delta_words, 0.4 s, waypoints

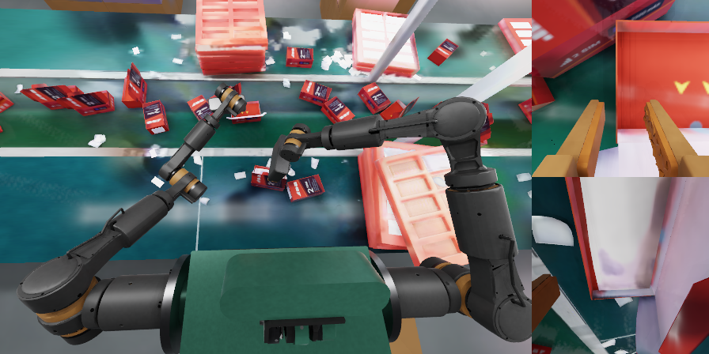R 56 744 268, -22 97 -5, -17 -9 -98, 72. L -125 791 571, -2 92 39, 99 -4 14, 22. Camera 857, 4 95 31, 100 -5 0

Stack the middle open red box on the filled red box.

R right 3 down 11 away 18 tipaway 0 L left 3 down 23 away 7 tipaway 0 open 1
